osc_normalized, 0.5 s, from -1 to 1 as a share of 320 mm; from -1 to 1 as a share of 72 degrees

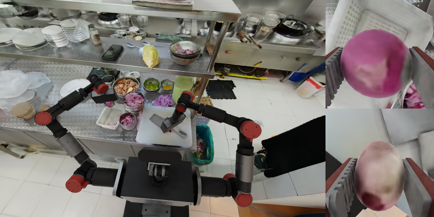R 321 -41 144, 16 13 -98, 64 -77 0, 33. L 475 394 167, 23 6 -97, 31 -95 2, 48. Camera -120 -6 920, 62 2 -79, 7 -100 3

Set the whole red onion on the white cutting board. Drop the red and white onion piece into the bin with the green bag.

[0.156, -0.166, 0.012, 0.031, -0.027, -0.119, 0.17, 0.004, 0.003, -0.007, 0.000, 0.002, 0.002, -0.25]
